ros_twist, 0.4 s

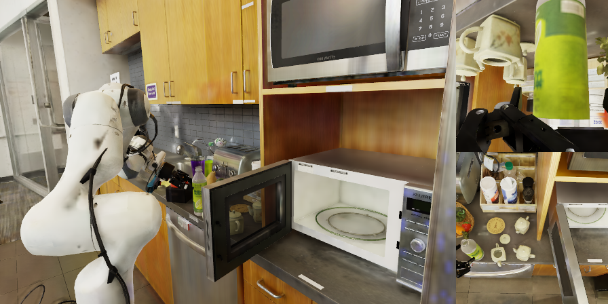R 573 342 127, 54 -67 -52, 77 64 -2, 86. Camera -231 -559 504, 74 65 -19, 65 -76 -4

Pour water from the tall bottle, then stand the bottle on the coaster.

twist: {linear: {x: 0.017, y: -0.018, z: -0.014}, angular: {x: 0.00, y: 0.01, z: 0.00}}
gripper: {position: 0.086}
